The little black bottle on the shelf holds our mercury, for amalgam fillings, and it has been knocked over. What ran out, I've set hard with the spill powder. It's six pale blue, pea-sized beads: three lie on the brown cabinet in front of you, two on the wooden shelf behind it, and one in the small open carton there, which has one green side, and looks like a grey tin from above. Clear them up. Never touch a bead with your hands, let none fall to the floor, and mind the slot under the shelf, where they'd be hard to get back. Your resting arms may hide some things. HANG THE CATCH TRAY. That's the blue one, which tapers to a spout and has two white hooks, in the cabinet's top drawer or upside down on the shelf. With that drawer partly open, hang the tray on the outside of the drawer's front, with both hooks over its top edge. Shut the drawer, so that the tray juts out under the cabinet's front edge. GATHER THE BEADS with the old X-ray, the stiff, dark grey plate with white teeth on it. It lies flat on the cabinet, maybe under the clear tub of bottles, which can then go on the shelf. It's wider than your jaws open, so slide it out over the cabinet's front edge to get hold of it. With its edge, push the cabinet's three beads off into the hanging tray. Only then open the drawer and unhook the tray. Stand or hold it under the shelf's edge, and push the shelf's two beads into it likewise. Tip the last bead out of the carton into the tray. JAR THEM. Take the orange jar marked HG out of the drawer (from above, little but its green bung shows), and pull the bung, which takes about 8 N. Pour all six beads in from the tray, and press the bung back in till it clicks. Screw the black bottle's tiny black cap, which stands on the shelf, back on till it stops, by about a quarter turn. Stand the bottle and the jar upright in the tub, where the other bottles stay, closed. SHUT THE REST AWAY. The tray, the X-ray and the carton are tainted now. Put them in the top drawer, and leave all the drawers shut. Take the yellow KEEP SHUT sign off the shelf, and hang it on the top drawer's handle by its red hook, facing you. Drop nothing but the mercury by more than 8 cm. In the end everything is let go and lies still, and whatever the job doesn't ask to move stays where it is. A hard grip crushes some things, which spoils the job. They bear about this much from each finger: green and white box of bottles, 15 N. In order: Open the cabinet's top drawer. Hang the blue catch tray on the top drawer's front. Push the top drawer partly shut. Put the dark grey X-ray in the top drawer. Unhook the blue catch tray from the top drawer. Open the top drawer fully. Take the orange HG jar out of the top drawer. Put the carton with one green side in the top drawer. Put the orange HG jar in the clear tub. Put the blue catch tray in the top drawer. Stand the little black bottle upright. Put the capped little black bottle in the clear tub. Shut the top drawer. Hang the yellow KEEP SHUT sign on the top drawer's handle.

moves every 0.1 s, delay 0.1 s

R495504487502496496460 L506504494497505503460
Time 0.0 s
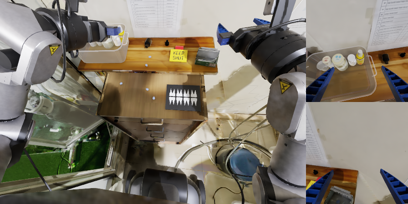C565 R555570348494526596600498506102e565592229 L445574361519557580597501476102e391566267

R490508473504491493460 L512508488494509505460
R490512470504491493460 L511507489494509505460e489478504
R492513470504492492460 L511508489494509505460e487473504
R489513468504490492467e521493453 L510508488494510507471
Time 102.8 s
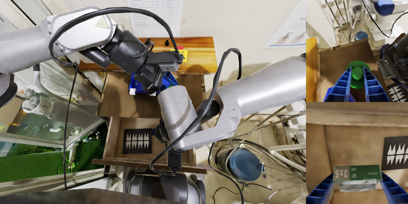C565 R500636274496600503400496503083e563540277 L506596303566571476466500406024e404538286

R500513506502500498500
R500514506
R501512503501501498500e490500502
R500509503e489497503
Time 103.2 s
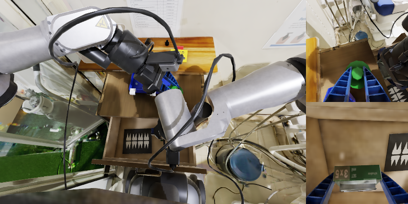C565 R500641276499600505400498503083e560542277 L507596303566571476466500406024e404538286

R500507504
R501507505501500499500
R500507505
R500507503502500500500
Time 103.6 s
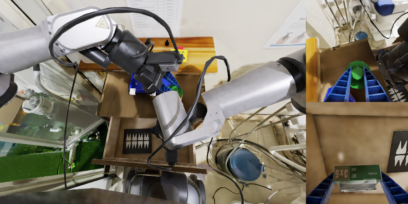C565 R500644278500600506400500503083e558542278 L507596303566571476466500406024e404538286

R501506503
R501503499
hold
hold
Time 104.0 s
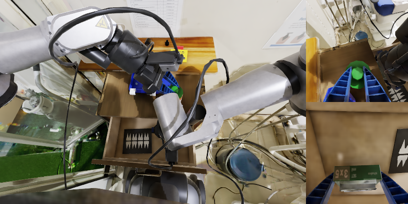C565 R500645279500600507400500504083e558543278 L507596303566571476466500406024e404538286

hold
R500500500500499500514 L500500499500499500540
R500500500500499500511 L500500499500499500540
R500500500500500500506 L500499499500500500540
L500498500500500500532
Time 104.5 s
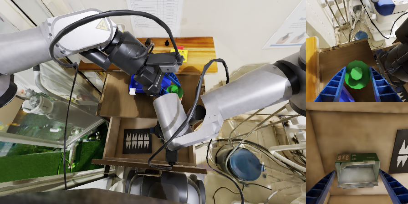C565 R500646279500600507400500503094e558542278 L506596303566571476466500406057e403538286

R500485494497502500500 L501498501500500500517
R499472488495504500500 L501498501500500500507
R497478495498503501500 L501498501
R499477496499502503500 L500502500500499497500
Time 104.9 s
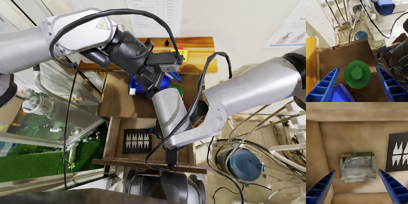C565 R500640275500600503400500507094e559539278 L506596303566571476466500406081e403538286

R502470492499502504500 L500506500499498494500
R501463493499502505500 L499511499497498493500
R506464494499504506500 L499510499497498493500
R512465498499506507500e534473488 L499510501497497493500
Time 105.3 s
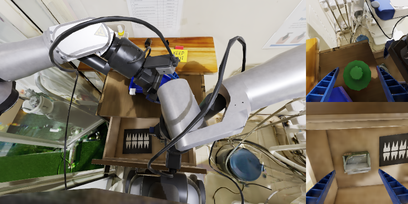C565 R500628272494600501401494510094e566532277 L507598303572565476468501405081e401542284

R514466497498507508500e538474484 L499510500498497493500
R517467500499508509500 L499511501498497493500
R520469501499509509500 L499511500497498493500
R521474501498509508500 L499510501497498494500
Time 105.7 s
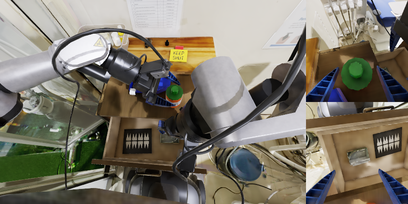C565 R506614271483598499404483521094e581523269 L507602303579556477471501404081e398549281

R520473503497510509500 L500511500497497493500
R521471504497512510500 L500511500497497491500
R516478506498509507500 L499510499497498494500
R511483509496510506500 L499505500498499498500
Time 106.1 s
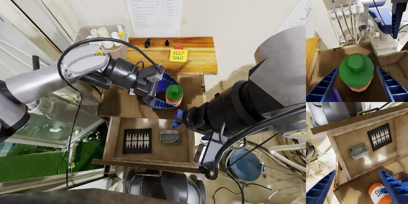C565 R514604271470595498411473535094e596517254 L507606303585547477474501403081e397556278

R508482513493513508500
R505485520492516508500
R501490523491516507500
R498492523490515506500
